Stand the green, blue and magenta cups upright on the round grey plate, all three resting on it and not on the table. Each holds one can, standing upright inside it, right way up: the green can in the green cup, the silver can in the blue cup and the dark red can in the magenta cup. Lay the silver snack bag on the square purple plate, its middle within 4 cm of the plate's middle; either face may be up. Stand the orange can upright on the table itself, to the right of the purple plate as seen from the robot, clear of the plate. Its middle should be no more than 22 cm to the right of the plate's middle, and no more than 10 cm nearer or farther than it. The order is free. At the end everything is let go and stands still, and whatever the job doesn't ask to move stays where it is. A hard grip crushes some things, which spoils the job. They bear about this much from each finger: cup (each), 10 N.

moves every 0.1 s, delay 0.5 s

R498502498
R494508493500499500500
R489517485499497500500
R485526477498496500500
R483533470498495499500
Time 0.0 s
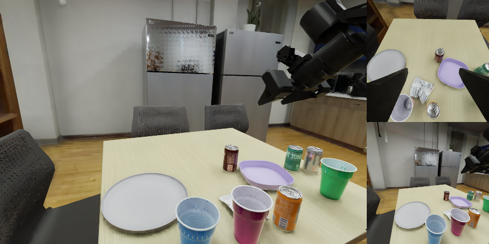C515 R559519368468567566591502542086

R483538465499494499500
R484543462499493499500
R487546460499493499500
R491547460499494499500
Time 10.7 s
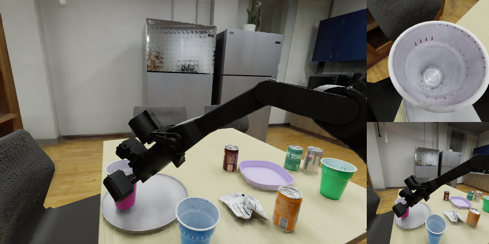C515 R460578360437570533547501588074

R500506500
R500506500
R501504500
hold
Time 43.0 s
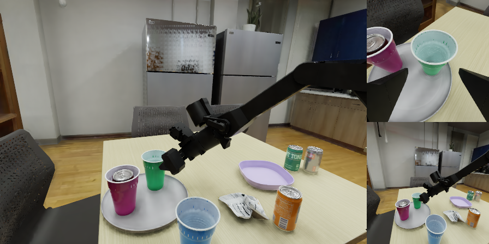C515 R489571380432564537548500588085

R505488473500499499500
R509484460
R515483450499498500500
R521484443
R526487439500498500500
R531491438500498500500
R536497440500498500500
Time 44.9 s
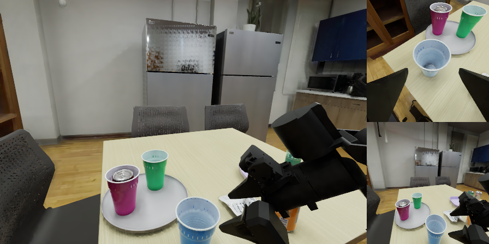C515 R521564320430564531540500592085

R496511502
R495516502
R495514502
R495514502
R494514502
R493514502
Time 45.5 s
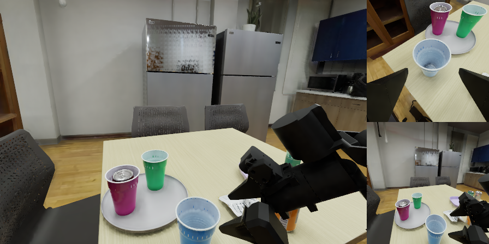C515 R521565320430564531541500591085

R494513503
R497508501
R496507501
R494507502
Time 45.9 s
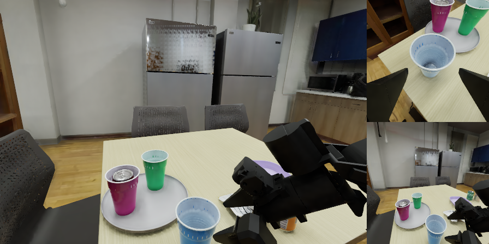C515 R519571321430564531541500591085

R493507503
R494507503
R494506503
R495506502
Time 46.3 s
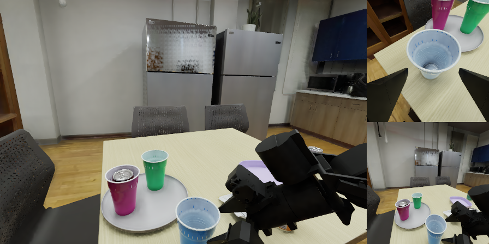C515 R517576322430564531541500591085

R496504501
R496504502
R496503502
R496503502
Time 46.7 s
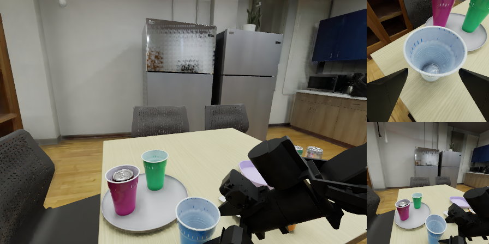C515 R514578323430564531541500591085

R496503501
R496503501
R496502501
R497503501
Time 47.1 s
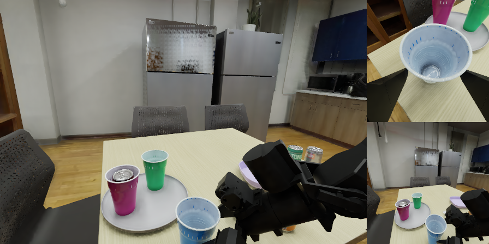C515 R513580324430564531541500591085

R497503501
R496503501
R496503502
R497503502
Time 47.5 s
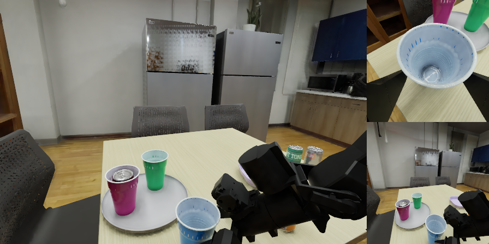C515 R511581324430564531541500591085

R497503502
R497502501
R498500501
hold
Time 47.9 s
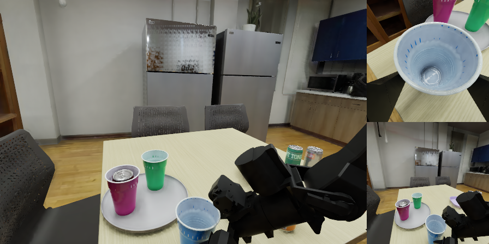C515 R510582325430564531541500591085

hold
hold
R500501500500500501487
R500501500500499500487
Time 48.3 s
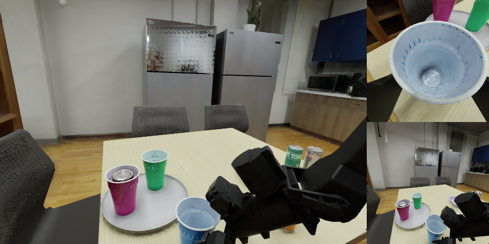C515 R509583326430564531541500591085

hold
hold
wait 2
R500489500
R500478500
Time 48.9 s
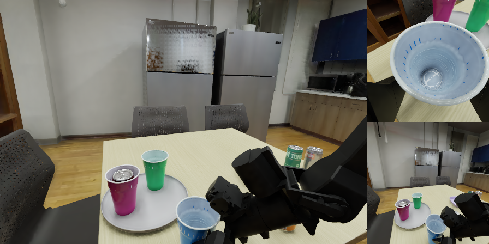C515 R509583326430564531541500591073

R496472505500501501500
R493473509
R489474513500502501500
R488475514500503500500
R493485509
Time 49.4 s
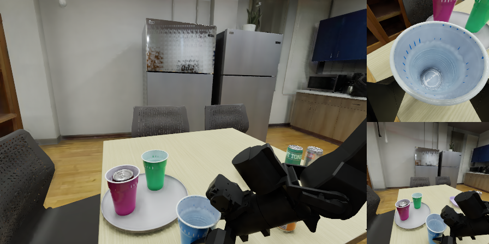C515 R509581326430564531540500591073

R497494504
hold
hold
hold
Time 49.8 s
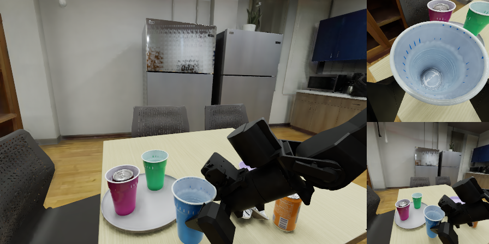C515 R506571329430564532542500591073

hold
R495499506
R484500521501503500500
R472502542501507501500
R465507555500508501500
R466512562500509501500
R473514555500507500500
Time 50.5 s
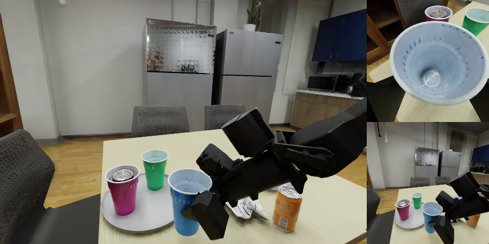C515 R504568331431564533544500590073

R484512537500505500500
R493505516
R498502502
hold
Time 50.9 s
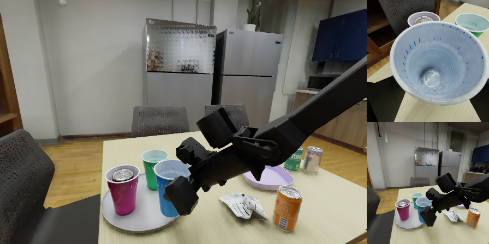C515 R492571351434564540552500585073

hold
hold
R501502501
R501503500
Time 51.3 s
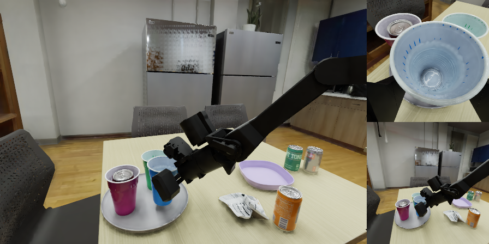C515 R488575360436564543556500583073

R500504499
R500505499
R500506500
R500505500
R500505499
R500504499
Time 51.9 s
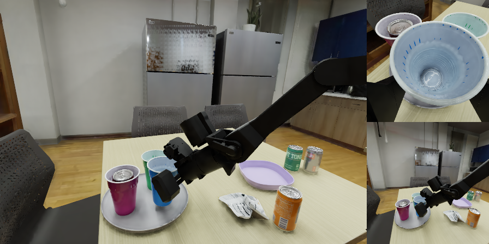C515 R488575360436564543556500583073

R500505500
R500506500
R500504500
R501505499
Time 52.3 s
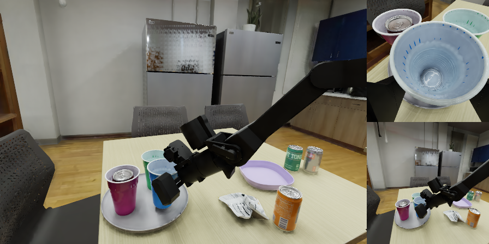C515 R488577360436564543556500583073

R500505499
R500506499
R500505500
R500504500
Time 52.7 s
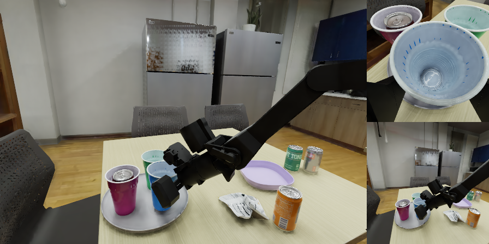C515 R488579360436564543556500583073

hold
hold
hold
hold
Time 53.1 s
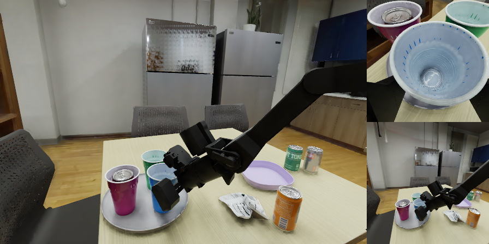C515 R488581360436564543556500583073

R500501500501500499513
R500501500501500499513
R500500500500500500507
hold
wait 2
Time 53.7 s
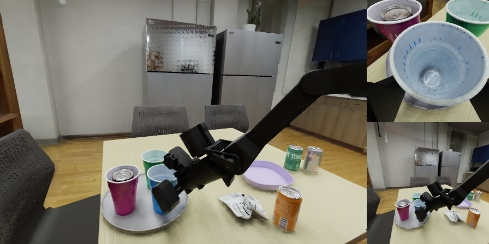C515 R488582360436564543556500583079

hold
R507493495
R515486490
R522479487
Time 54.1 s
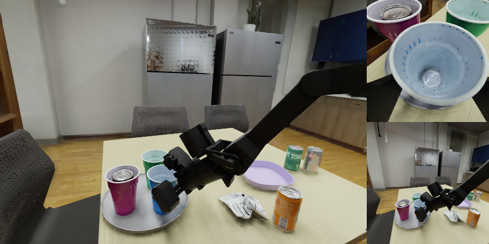C515 R488582360436564543556500583085

R525474486
R524470498500502500500
R521467511500505500500
R518465521500507500500
R515466524501507500500
R508480515500504500500
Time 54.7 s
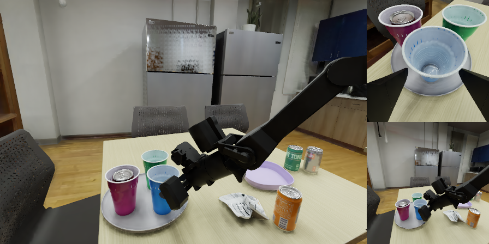C515 R495574355436564544556500583085

R503493505
hold
hold
hold
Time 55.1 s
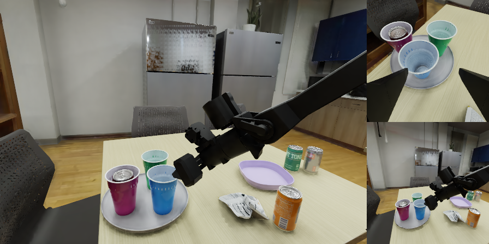C515 R503561362440564548562500578085

hold
R503500505500501500500
R512500519501505500500
R526501538501511500500
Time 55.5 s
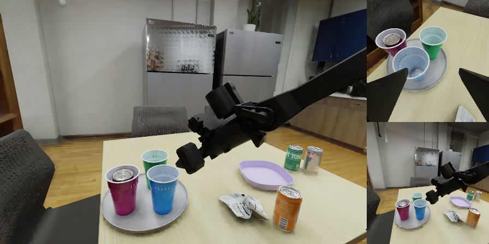C515 R504559363441564549564499577085

R541503554500516500500
R556503566500520500500
R572504572500523500500
R587505574500525500500
R601506570500527500500
R611506561500528500500
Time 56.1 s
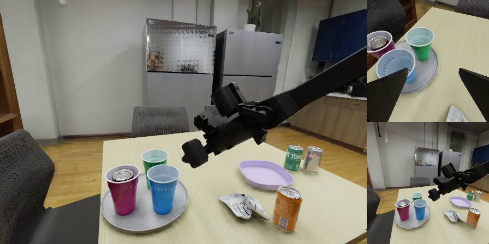C515 R513560376448564556573499568085

R617506551500528500500
R618506538500526500500
R613505526500524500500
R602505515500522500500
